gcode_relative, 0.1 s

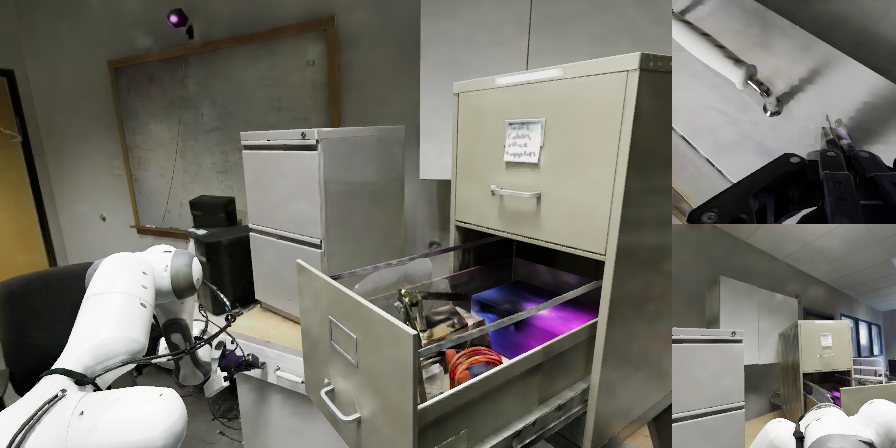R 641 312 -87, 78 -43 -45, 7 78 -62, 0. Camera -190 -546 674, 81 53 -23, 54 -84 -4

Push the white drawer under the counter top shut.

G91 G1 X1.6 Y0.0 Z0.0
